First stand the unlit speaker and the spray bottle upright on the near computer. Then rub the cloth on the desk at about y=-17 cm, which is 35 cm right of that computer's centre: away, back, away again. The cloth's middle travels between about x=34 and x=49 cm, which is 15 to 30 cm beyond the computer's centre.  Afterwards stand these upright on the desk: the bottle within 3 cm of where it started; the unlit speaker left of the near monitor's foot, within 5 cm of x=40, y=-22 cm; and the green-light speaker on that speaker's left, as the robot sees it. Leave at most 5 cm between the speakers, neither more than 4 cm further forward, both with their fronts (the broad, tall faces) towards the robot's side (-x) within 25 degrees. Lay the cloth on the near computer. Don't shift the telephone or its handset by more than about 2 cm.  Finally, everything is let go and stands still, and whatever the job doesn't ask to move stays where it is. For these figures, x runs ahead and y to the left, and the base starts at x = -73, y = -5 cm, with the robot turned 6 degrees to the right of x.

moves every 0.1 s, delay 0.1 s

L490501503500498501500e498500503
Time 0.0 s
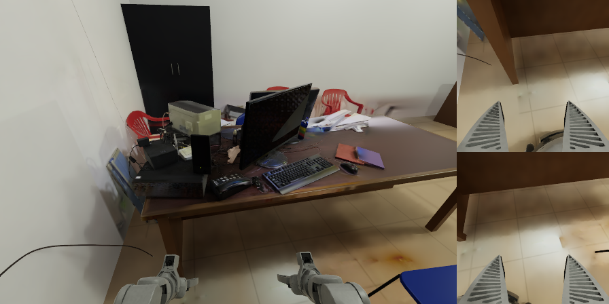C531 R565717355503585552600497500119e552614235 L448718351502587550600497501119e436614234 E500530

L463504510499493502500e491500513
L425504520497485503500e482499527
L395500527496478504500e475496540
L379491530496473503500e470492549
L376480529497469500500e467486553
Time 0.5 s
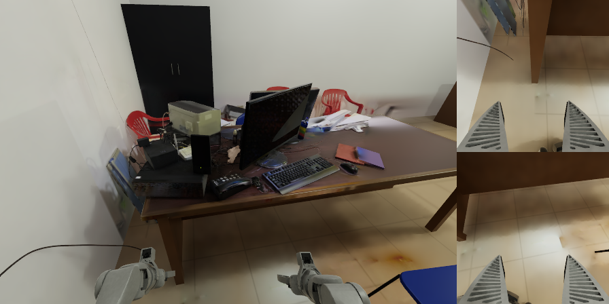C531 R565717355503585552600497500119e552614235 L415720357487589544596501527119e429612245 E500530

L385469527499466495500e466480553
L404462525501466490500e467475551
L428457524502469486500e469472546
L453456526504474484500e473471540
L473457527505480484500e478473531
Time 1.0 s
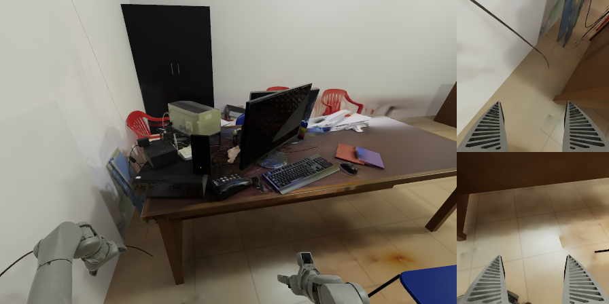C531 R565718355503586552600497500119e552614235 L367706366481593532565488575119e413602267 E500530

L487465524505486486500e484478522
L494475517504492491500e490486513
L499488509502497497500e496494505
L500496502
hold
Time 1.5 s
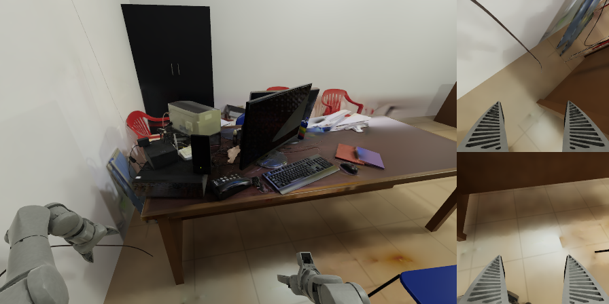C531 R565717355503586552600497500119e552614235 L362694374490593534547474584119e407595276 E500530

hold
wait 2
L495494507502498500500e501499503
L485477527506493502500e505498511
L474452553512486503500e512495522
L462429569517478503500e520492533
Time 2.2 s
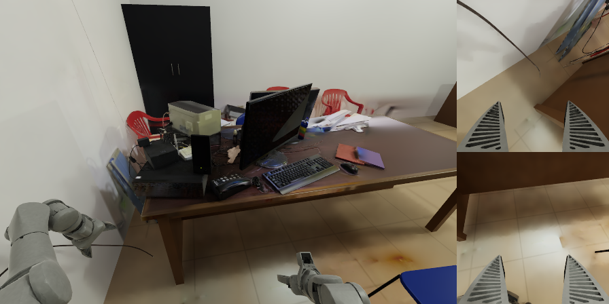C531 R565717355503586552600497500119e552614235 L357688380486591538542470586119e409594279 E500530

L456411574521472502500e527487543
L457402567522468499500e533480550
L463402552521466495500e538471554
L476409537519465491500e542462555
L493423523517465487500e546454552
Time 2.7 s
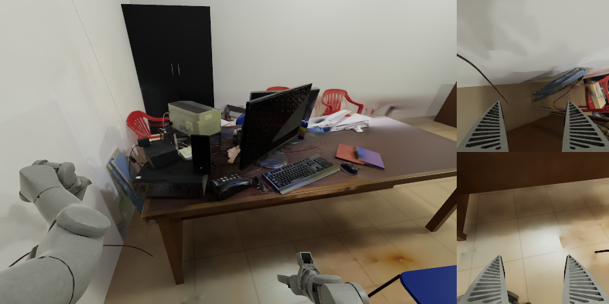C531 R565717355503586552600497500119e552614235 L334648405461577550492443582119e423585300 E500530

L512439512513468484500e548447547
L531452506509472482500e547442539
L545460504506477482500e545442530
L552467502504482484500e541446521
L550473500502487487500e536453513
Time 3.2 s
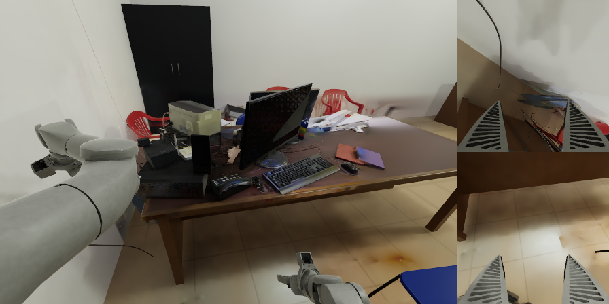C531 R565717355503586552600497500119e552614235 L343627405460583539438444555119e444562319 E500530

L542478500501491490500e527463508
L527484501501495494500e516476503
L512491502e508489501
L504496501
L502499500
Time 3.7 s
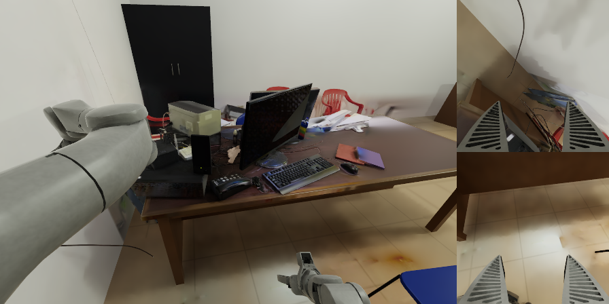C531 R565717355503585552600497500119e552614235 L357621405466587536426452547119e454548322 E500530

hold
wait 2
L499495501501499500500e501497500
L493483504504496500500e501489501
L485466508510491499500e501478503
L476448509515485499500e501465503
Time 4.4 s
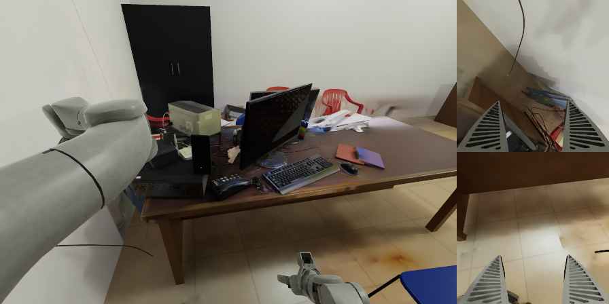C531 R565717355503585552600497500119e552614235 L356617405465586537424451542119e455544323 E500530

L472434507518481497500e501455502
L471425502520478496500e501446500
L471423494521475494500e501439496
L477424485521474492500e502433490
L484428477519474490500e502430484
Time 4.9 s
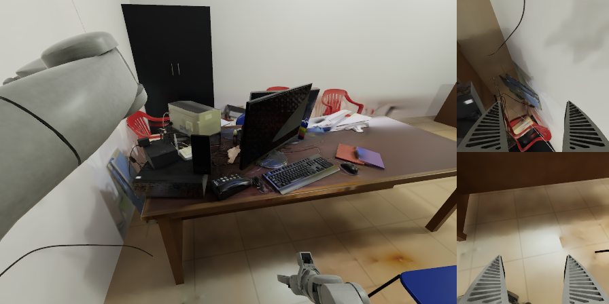C531 R565717355503586552600497500119e552614235 L345591406456577546414450502119e456525323 E500530

L494436471517475488500e502429477
L505444467515477486500e502431471
L515452465512480485500e502434465
L525459466510483485500e502439461
L532465467508486485500e503446459
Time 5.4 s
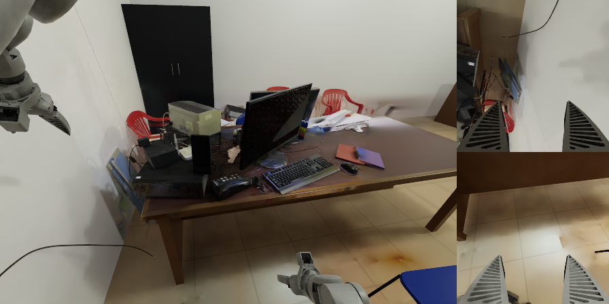C531 R565717355503586552600497500119e552614235 L346565391453576546414474456119e458492312 E500530

L536470469505489486500e502454459
L535474473503493488500e501462461
L531478478503495490500e501470466
L523484483502497493500e501479474
L514490490501498496500e501488484
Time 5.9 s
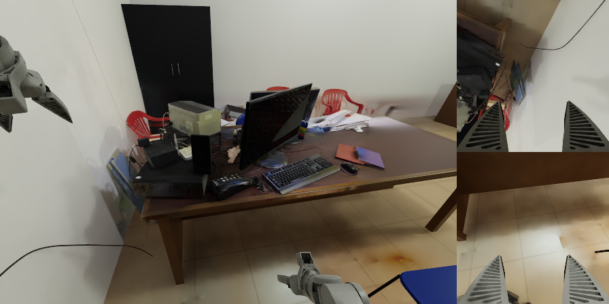C531 R565717355503586552600497500119e552614235 L364553376465582544420497440119e459471293 E500530

L505495495e500495492
L501498498
hold
hold
hold
B505500496
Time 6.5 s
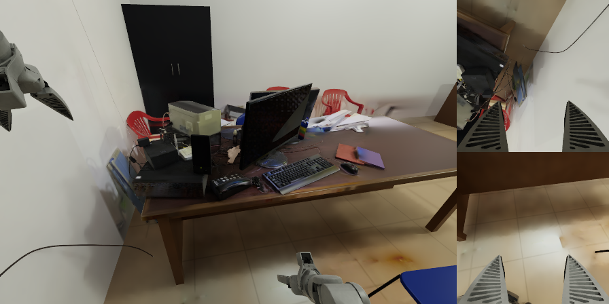C531 R565717355503586552600497500119e552614235 L367551374466583544420500439119e459468290 E500530

B510500493
B515500490
B519500489
B521499488
B522499488
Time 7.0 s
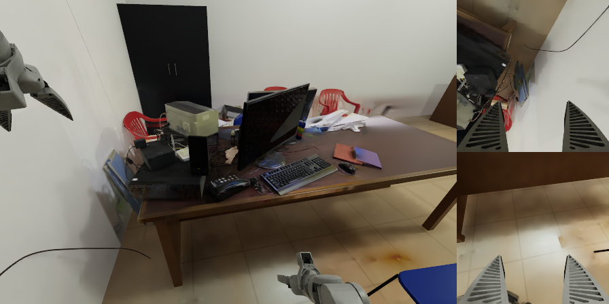C531 R572717352503586552600497499119e558614232 L374551372466583545420500440119e466468288 E500530

B522499488
B522499488
B522499488
B522499488
B522498488
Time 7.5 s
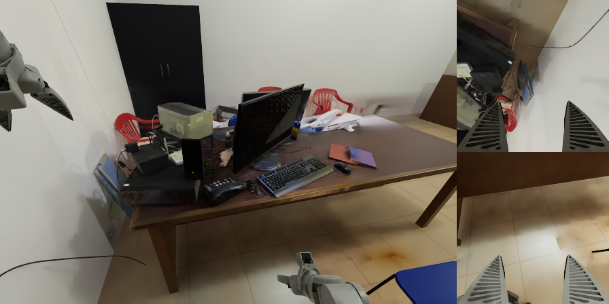C530 R566713352503586552600497499119e552609232 L368546372466583545420500440119e460463287 E500530

B522498488
B522498488
B522498488
B522498488
B521498488
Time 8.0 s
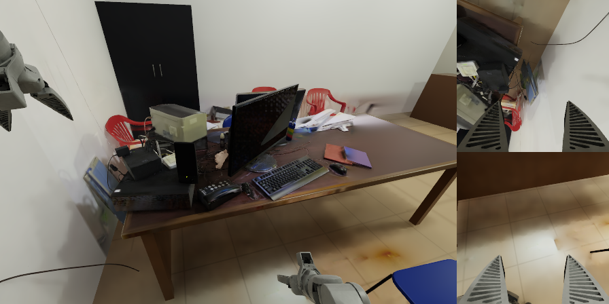C530 R567713353503586552600497499119e552609233 L368546374466583545420500440119e460463288 E500530

B521498488
B521498488
B522498488
B522498488
B522497488
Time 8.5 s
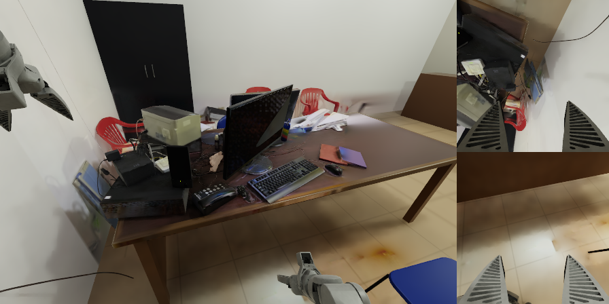C531 R570715351503586552600497499119e556611231 L372548371466583545420500440119e464465286 E500530

B522497488
B522497488
B522498488
B522498488
B522498488
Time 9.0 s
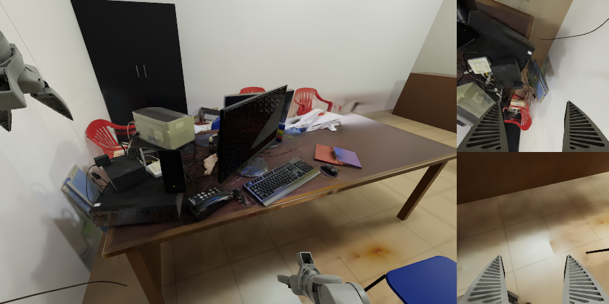C530 R563714352504586552600497497119e547610232 L365547376467583545419500441119e456464289 E500530

B522498489
B522498489
B522498488
B522498488
B522498488
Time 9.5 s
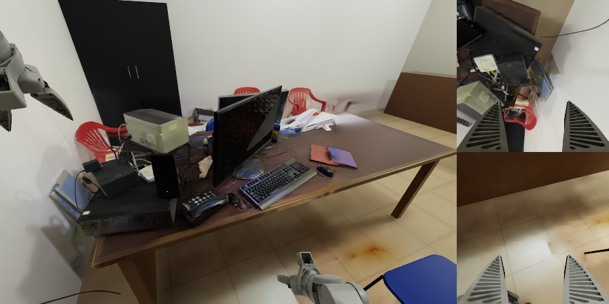C529 R568712353504586552600497498119e552608233 L370545376467583545419500441119e460462290 E500530

B522498488
B522498488
B522498488
B522498488
B522498488
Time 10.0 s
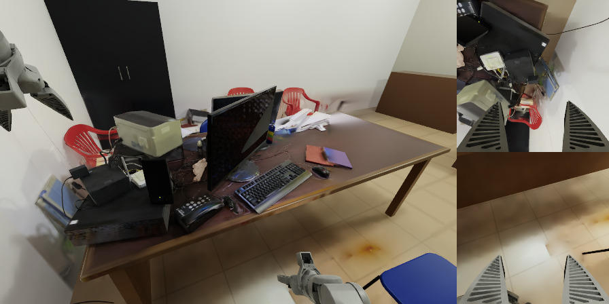C530 R568716352504585552600497497119e552613232 L370550376467583545419500441119e460467289 E500530

B522498489
B522498488
B522498488
B522498488
B522498488
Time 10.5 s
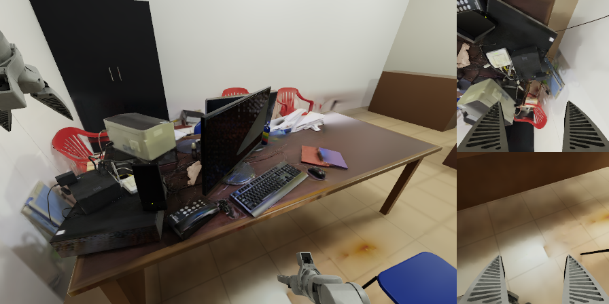C530 R570718350503585552600497498119e554614231 L371552373467583545420500441119e463468287 E500530

B522498488
B522498488
B522498488
B522498488
B522498488
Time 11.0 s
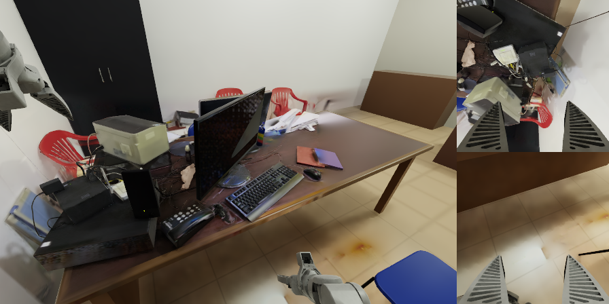C531 R568714351503585552600497499119e554610232 L370547372466583545420500440119e461464287 E500530

B523498488
B523498489
B523498488
B522498488
B522498488
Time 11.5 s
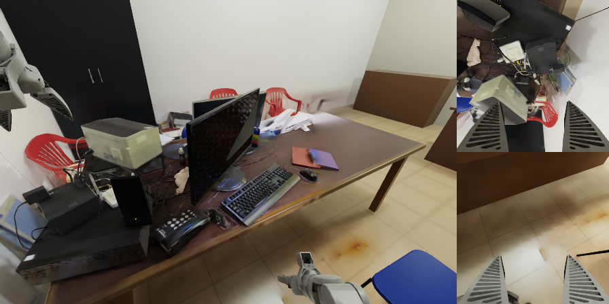C530 R565714350503585552600497499119e551610231 L367547371466583545420500440119e459464286 E500530

B522498488
B522498488
B522498488
B522498488
B522498489
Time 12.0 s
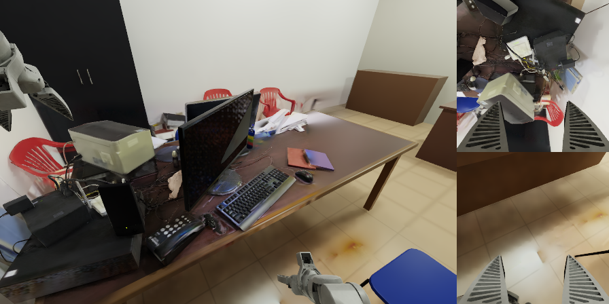C530 R568713351503585552600497498119e553609231 L370547374467583545420500441119e461463288 E500530

B522498489
B522498488
B523498488
B523499488
B523499488
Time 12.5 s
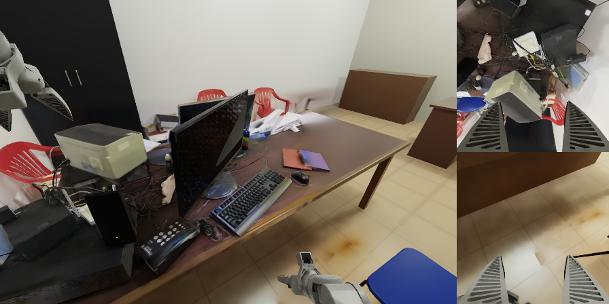C531 R565715351503585552600497498119e551612231 L367549372466583545420500440119e459466287 E500530

B522499488
B522498488
B522498488
B522498488
B522498488
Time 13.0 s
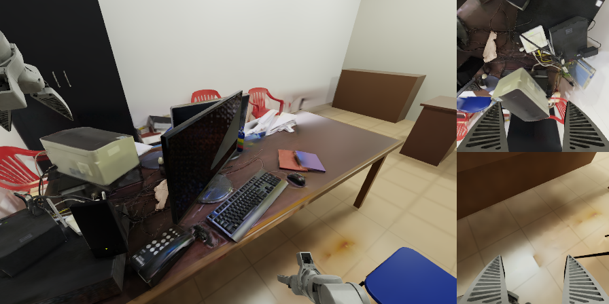C530 R569713353504585552600497498119e554610233 L371547376467583545419500441119e462464290 E500530

B523498489
B523498489
B523498488
B522499488
B522499488
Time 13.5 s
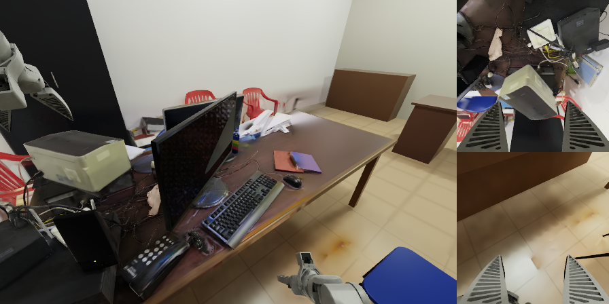C530 R568713348503585552600497499119e554609228 L370547369466583545420500440119e462463284 E500530

B522499488
B522498488
B522498488
B523498488
B523498488
